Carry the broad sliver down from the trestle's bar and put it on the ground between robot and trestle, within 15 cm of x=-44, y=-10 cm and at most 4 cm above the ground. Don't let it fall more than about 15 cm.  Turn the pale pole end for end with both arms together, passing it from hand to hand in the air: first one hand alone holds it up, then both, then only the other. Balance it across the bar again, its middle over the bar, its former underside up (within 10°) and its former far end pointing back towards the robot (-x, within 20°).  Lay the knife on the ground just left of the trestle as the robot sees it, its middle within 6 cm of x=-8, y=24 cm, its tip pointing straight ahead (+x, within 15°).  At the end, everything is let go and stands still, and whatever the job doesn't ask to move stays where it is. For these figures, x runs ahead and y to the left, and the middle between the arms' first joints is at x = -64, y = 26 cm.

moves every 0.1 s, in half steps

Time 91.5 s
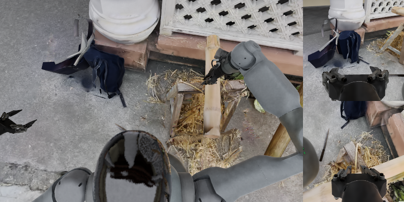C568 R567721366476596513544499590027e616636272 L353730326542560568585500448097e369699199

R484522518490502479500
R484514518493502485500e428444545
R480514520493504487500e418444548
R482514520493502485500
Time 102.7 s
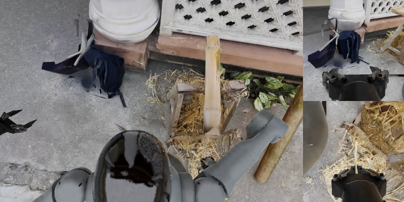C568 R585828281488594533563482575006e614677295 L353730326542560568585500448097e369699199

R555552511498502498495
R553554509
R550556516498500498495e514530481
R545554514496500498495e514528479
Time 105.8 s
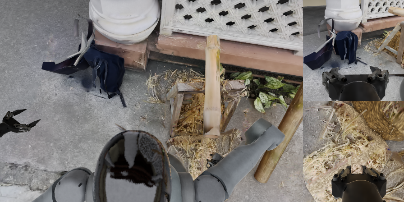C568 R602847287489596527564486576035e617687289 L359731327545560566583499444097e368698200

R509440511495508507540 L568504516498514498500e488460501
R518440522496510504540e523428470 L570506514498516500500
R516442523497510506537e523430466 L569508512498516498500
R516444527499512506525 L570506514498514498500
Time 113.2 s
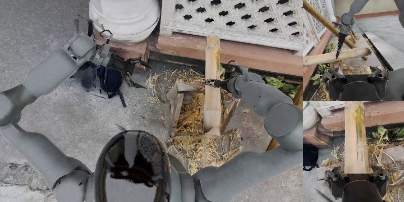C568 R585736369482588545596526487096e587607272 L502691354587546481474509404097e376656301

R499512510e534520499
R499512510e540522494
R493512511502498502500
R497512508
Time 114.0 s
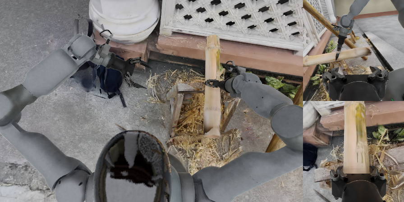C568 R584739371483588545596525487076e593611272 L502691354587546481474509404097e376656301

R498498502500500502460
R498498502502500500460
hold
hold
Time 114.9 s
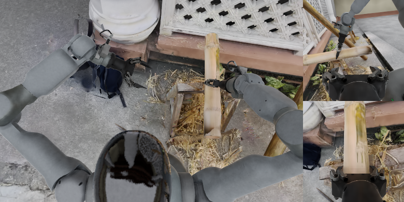C568 R582734370479585548595529492076e596610265 L502691354587546481474509404097e376656301

R480430474525488512490e555506395
R473442464528488518490e566522390
R467450465530488521490
R467460465528488520490
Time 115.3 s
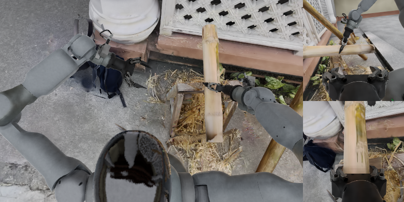C568 R576722363465571561592539508076e606613246 L502691354587546481474509404097e376656301

R467464467528488520490
R467470471530490521490
R465474473530492521490
R464480475530490519490
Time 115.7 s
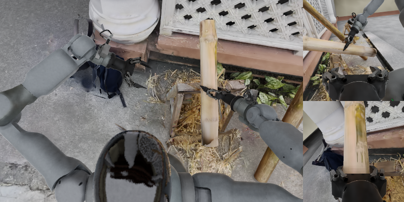C568 R569715358451550571585547526076e614621234 L502691354587546481474509404097e376656301

R462482477530490519490
R460488481530492519490
R456490484530492519490
R451492486530490519490
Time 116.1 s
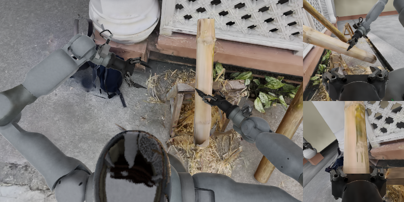C568 R561712354441527576576549543076e621632231 L502691354587546481474509404097e376656301

R449492489532490517490
R447494491534490517490
R443494493534490517490
R444492497533492515490
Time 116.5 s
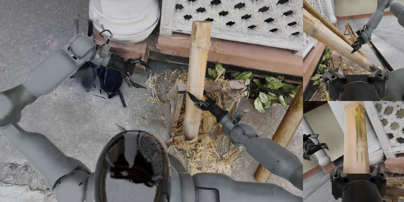C568 R550712352433502574568543560076e630651234 L502691354587546481474509404097e376656301

R444488503535492513490
R442484503535492513490
R442482505535494513490
R440478505537494513490
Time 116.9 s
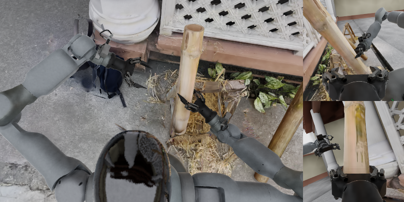C568 R537712352428481567561530573076e633680235 L502691354587546481474509404097e376656301

R440478507537492513490
R441476509537492513490
R443476509535494511490
R464482505521496508490
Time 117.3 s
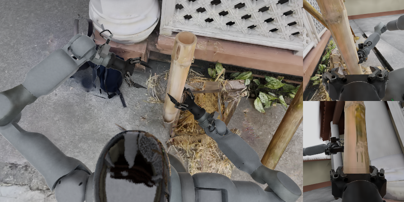C568 R526709352426463556555514582076e627710237 L502691354587546481474509404097e376656301

R470484503519496506490e462582505
R466484501522496504490e454588506
R468480505519498508490
R476480506517498507490
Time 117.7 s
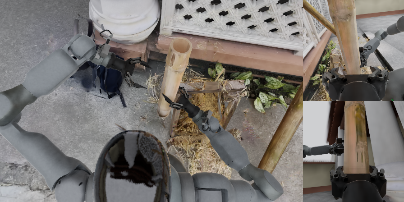C568 R519708353425454548553504585076e620724238 L502691354587546481474509404097e376656301

R480482502514498505490
R482488502510498503490e466548501
R484488501508498503490e462548497
R490482503509500505490
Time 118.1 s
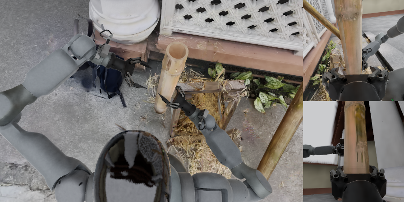C568 R515708353425451544551499586076e614733240 L502691354587546481474509404097e376656301

R490482503510500503490
R486484501510498503490
R490486501506498503490e468534499
R494490499e475528492
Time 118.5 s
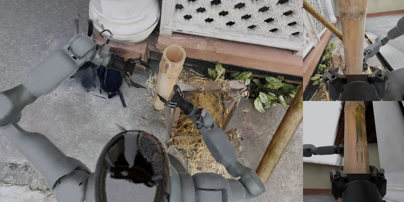C568 R513707353424449540549495587076e610737241 L502691354587546481474509404097e376656301

R504486502
R504488502
R502490502
R502490500
R502490500
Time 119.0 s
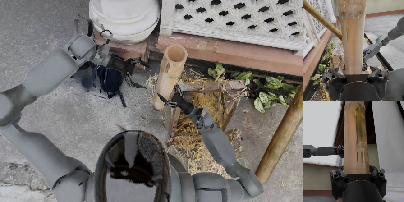C568 R513706353425448541550495586076e609738241 L502691354587546481474509404097e376656301

R500492500
R500494498
R500496498
hold
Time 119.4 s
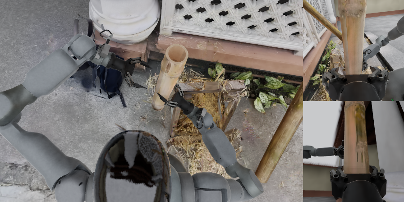C568 R513706353425447540550495586076e609738241 L502691354587546481474509404097e376656302

hold
hold
L518508496498502498500
L537516493
L551526489498502498500
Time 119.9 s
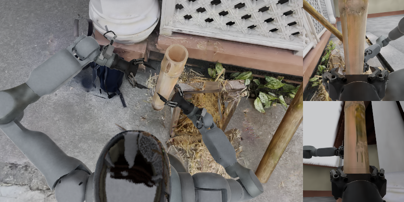C568 R513706353425447540550495586076e609738241 L506693354587546480474509404097e378656304

L553526485
L535518489
L529514489498502498500
L530514493
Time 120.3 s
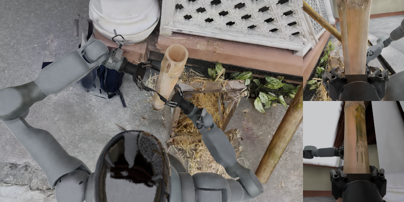C568 R513706353425447540550495586076e609738241 L514697352587545479473508404097e381657307

L529518489
L523512490
L515508493
L514506495
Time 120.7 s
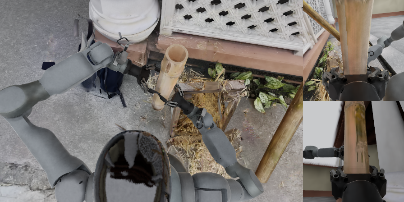C568 R513706353425447540550495586076e609738241 L518699351587545479473508404097e383658309

L514506495
L513506493
L512506495
L512506495
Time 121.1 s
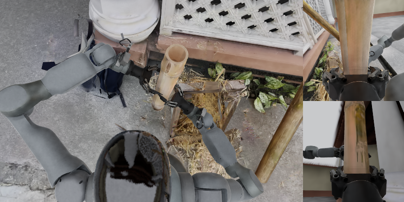C568 R513706353425447540550495586076e609738241 L520700351587545479473508404097e384658310

L512506495
L510506495
L506504495498500500460
L502502498498500500460
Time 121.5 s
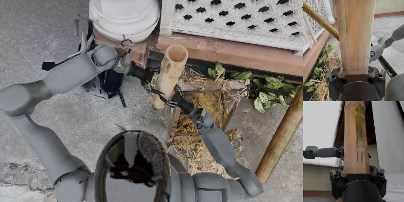C568 R513706353425447541550495586076e609738241 L522701350587545479473508404081e385658311

L502500498500500500460
L502500500500500500460
L502502500500500500460
L502500500500500500460
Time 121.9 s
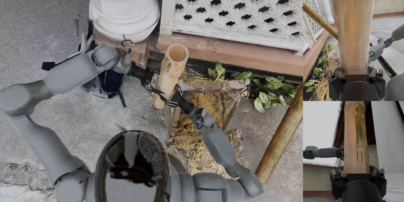C568 R514705353425447541550495586076e609738241 L522701350587545479472508404076e385658311

hold
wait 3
R498500498500500500521
R498500498500500500521
R498502500500500500518
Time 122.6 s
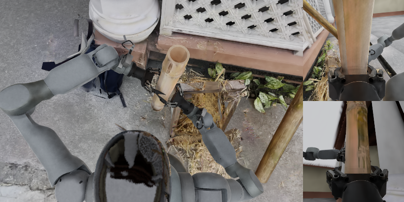C568 R513704352426446539550494586093e609738241 L522703350586546478472507404076e386659311

R501512506498502498506 L500488500
R501512506 L500488500
R500508504 L500490500
R500508504 L500492500
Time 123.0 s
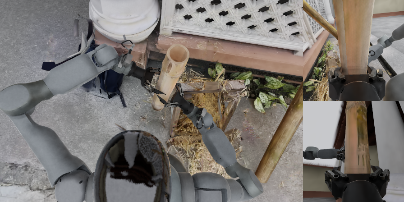C568 R513704353426447540551494586096e609738240 L522702350587545479472507404076e385658311

R518520494498500498500
R533530483496500498500
R542542480493500495500
R544546478493500493500e502496452
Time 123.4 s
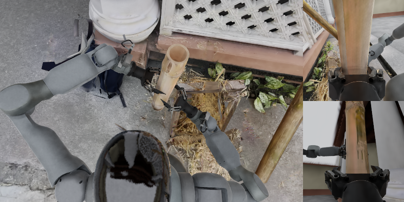C568 R519712349424450541549497587096e612735235 L522701350587545479472507404076e385658311

R542550480489502493500e495500448 L500500500504502502490
R541548482490502495500 L500502500510506503490
R532552479487500491500 L502502502518510504490
R528560481485500489500 L502504502523512506490
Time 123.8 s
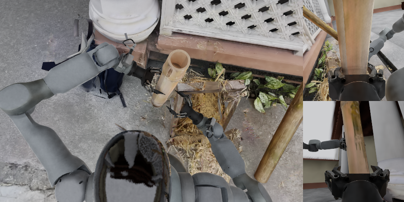C568 R526723345422458546550502587096e613732227 L522702349585549478467516407076e387657311

R520560480485498489500e499492464 L503504506525514508490
R516562480483498491500e493500465 L505504506527514508490
R513560485483500493500 L507506507527514508490
R507564483483498491500 L509508507527514508490
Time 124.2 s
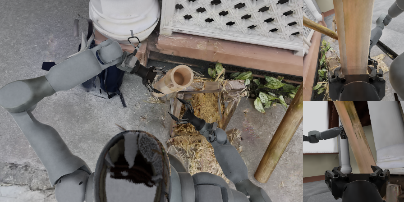C568 R529736341419469549549510587096e613730221 L523703350579557479456531416076e390653313

R500566482483498489500 L511512509527516508490
R496568480483498489500 L511514513529514507490
R492566479483496489460e497498486 L513520515529514507490
R492566481483496489460e495502488 L517520513527514508490
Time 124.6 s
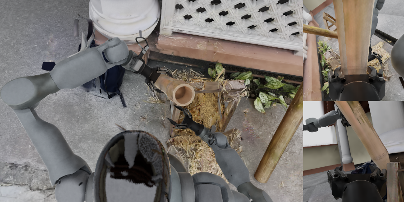C568 R527750336415482550547517586076e614728219 L525705351574565483445544429076e394650315

R490562483483498491460 L521526514527514508490
R488564483483496491477 L522526520529514507490
R484566481483494491489 L524528522527512508490
R482564484485496491500 L528528522527512508490
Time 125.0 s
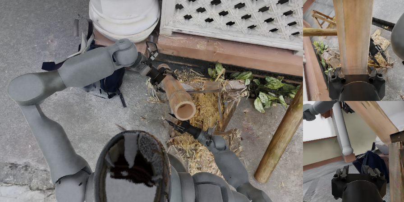C568 R525763333413493549546524585045e614728218 L530711354569572488435553445076e401648318

R480564484485496489500 L530530523529512507490
R478564482483496489500 L532532523529512507490
R478562484483494491500 L534532523527512508490
R478562484485494491500e486518503 L536532525529514507490
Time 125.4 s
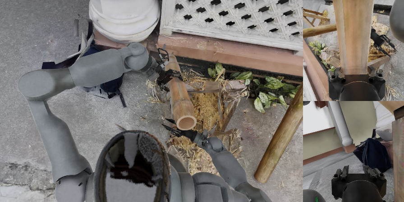C568 R521777329411506546545531584044e614729219 L537717357564577496427559464076e409646321

R478562484485494489500e486518501 L539532527529512507490
R476560484485494489500 L539532527529510507490
R477560486485494489500 L541532526529512509490
R475562486485494487500 L541530528529512509490
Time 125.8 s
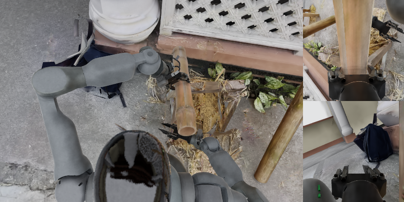C568 R516790326410519540544537582044e612732221 L546724361559580506421559484076e419644323

R475562486485494487500 L541526528529510507490
R474560484485494487500 L541524528531508507490
R476562484485494485500 L541524528531510509490
R474562484485492485500 L540522524531510509490e549510512
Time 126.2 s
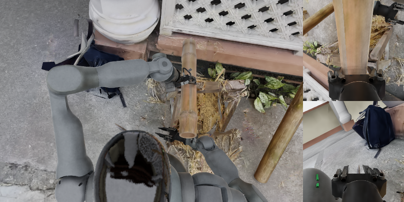C568 R511804322411533533545541579044e610735224 L554729365555581518417556503076e429643325

R475560486485492485500e480526520 L537522527529508507490e541518512
R477562486482492484500e478526520 L534526521525508508490
R475560488482492484500 L525526514518506504490
R477560490484490483500 L511526515512502503490
